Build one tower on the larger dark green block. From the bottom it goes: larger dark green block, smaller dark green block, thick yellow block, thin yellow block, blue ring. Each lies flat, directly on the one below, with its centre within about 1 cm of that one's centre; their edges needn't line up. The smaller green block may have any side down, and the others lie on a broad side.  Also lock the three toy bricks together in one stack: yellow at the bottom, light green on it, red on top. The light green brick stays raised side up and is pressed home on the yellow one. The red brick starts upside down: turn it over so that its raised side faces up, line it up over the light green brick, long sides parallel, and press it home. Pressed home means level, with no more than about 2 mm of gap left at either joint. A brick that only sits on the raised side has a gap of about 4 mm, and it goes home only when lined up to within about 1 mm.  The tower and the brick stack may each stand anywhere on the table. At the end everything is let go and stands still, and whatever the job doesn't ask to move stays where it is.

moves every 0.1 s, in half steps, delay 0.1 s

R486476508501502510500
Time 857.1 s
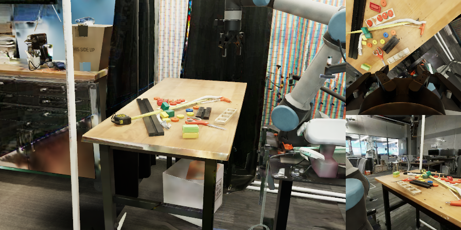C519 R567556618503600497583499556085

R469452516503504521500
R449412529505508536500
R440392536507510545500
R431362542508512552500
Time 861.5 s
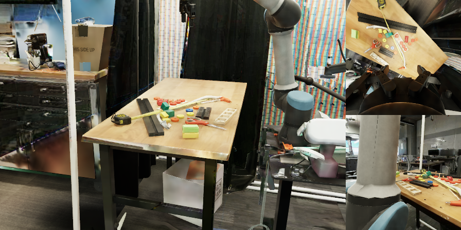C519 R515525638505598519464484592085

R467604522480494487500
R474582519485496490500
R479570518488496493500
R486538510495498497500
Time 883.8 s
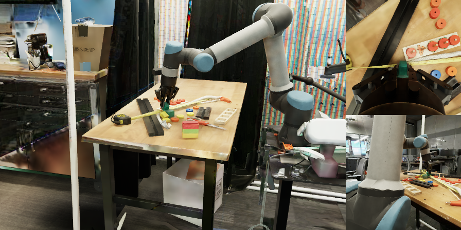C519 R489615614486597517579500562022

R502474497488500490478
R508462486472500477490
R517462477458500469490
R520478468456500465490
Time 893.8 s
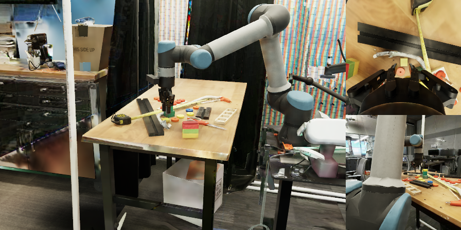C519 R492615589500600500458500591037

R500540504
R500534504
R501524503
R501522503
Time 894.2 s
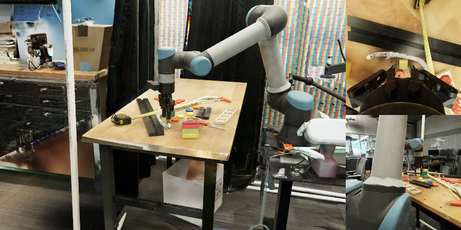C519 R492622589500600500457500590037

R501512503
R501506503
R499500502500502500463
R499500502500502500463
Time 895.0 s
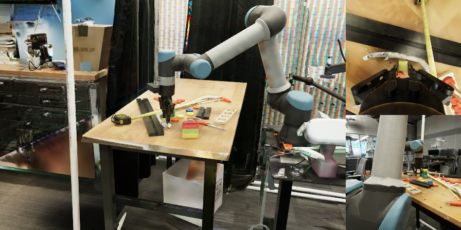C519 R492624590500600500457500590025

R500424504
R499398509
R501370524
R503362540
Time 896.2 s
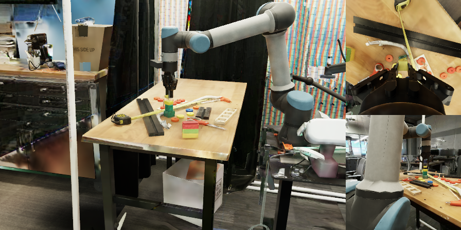C519 R495601607500600500457500590025

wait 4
R499504502501500498490
R497510501
R497514501
R497512501
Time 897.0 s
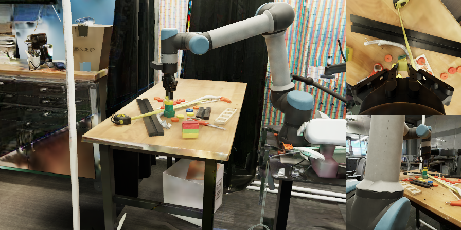C519 R495603607501600501458500591025

R500508500500500500515
R500504500500500500515
R500482500500500500515
R498462499500502500509
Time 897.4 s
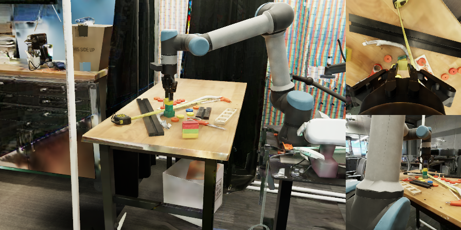C519 R495604607501600501457500591036

R527458521500526500500
R555470544500552500500
R587502569500584500500
R595528574499600502500
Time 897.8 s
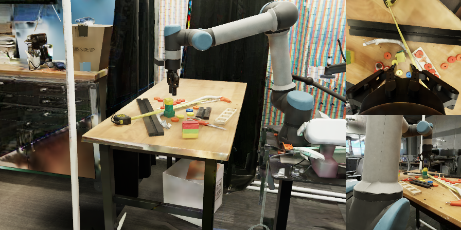C519 R501599612501600501477500597040

R594554573499600502505
R583560566501590503505
R553556543500558500505
R532546525500534500500
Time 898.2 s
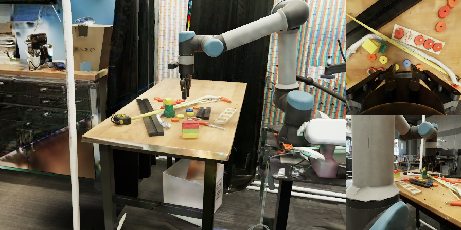C519 R517608625501600500534500594045

R510524506500510500500
R505510503
hold
hold
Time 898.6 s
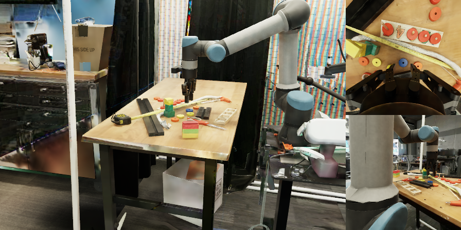C519 R519613627501600500543499590045

hold
R501518498
R501538498499500502500
R501552498
R501552498
R501542498
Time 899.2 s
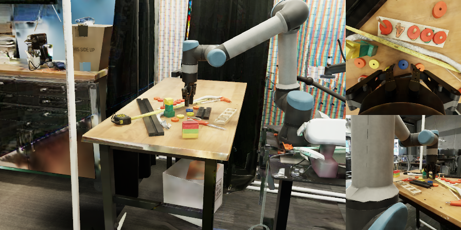C519 R519619627500600500543500590045

R501534498
R501518498
R501510498
R501504498500500500460
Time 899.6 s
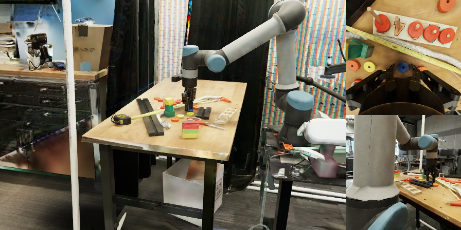C519 R519624627500600500543500590045

R501502498500500500460
R500500500500500500460
R500498500500500500467
R498480499500500500467
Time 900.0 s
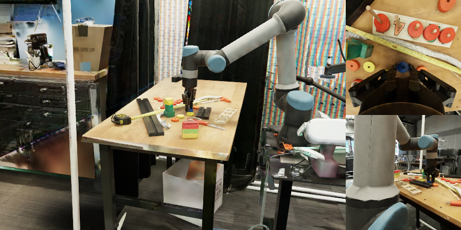C519 R520624627500600500543500590033

R498462499500500500467
R484426488
R471402479
R439388455
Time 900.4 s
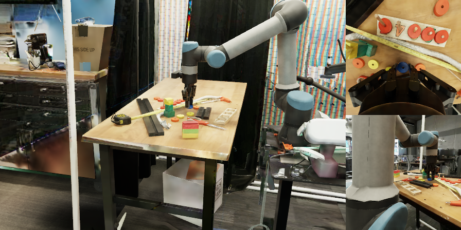C519 R519617626501600500543500590033

R420392440
R404414428
R407434430
R418466439
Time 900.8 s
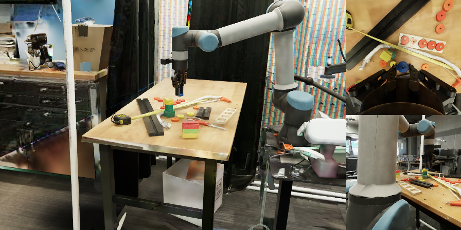C519 R505599616500600500543500590033

R430484446
R458508469
R477516483
R495514497
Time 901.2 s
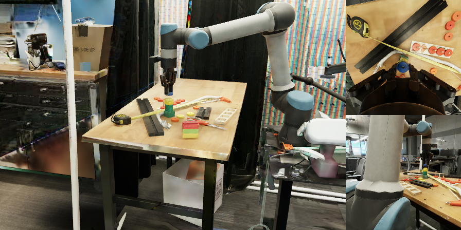C519 R494598608500600500543500590033

R497506498
hold
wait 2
R498506499501500503490
R498512499
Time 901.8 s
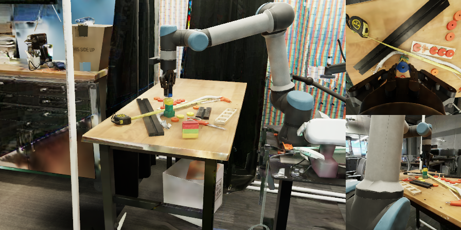C519 R494599607500600500543500590033

R500514500
R500510500
R500506500502500501515
R500504500502500501515
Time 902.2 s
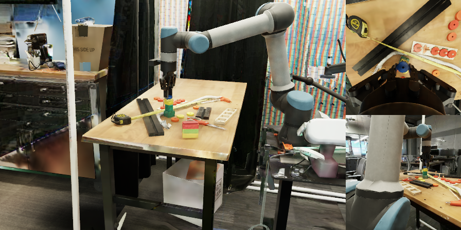C519 R493601607499600500543500590033

R500486500502500501515
R500466500500500500510
R509434496500500500514
R519412493499500502514
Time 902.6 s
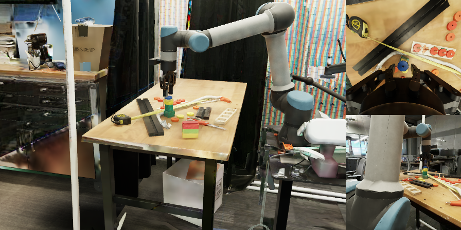C519 R494599607499600501543500590048

R530400486499500502531
R535398482499500502519
R532422482499500502522
R527442486501500503510
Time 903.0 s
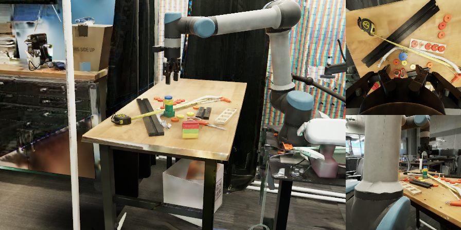C519 R499583605499600500543500590077

R514470492501500503505
R507482497
R500492500
R500492500
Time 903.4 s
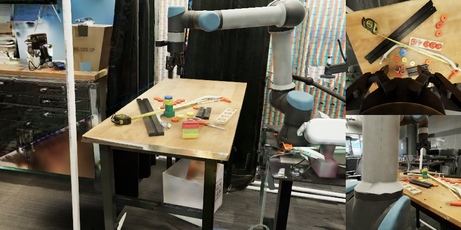C519 R501579603499600501543500590084

R500494500
R500496500
hold
hold
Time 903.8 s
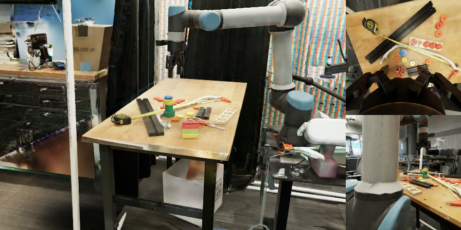C519 R501578603498600501543500590084

hold
hold
hold
hold
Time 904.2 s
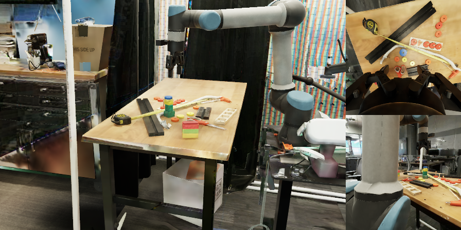C519 R501578603498600501543500590084

hold
hold
hold
hold
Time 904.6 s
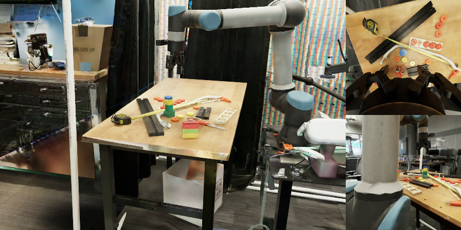C519 R501578603498600501543500590084

hold
hold
hold
hold
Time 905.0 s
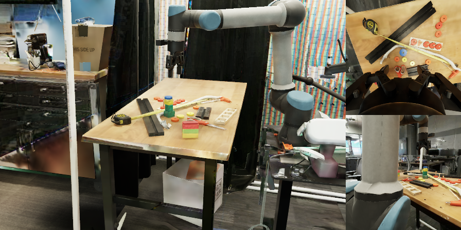C519 R501578603498600501543500590084

done
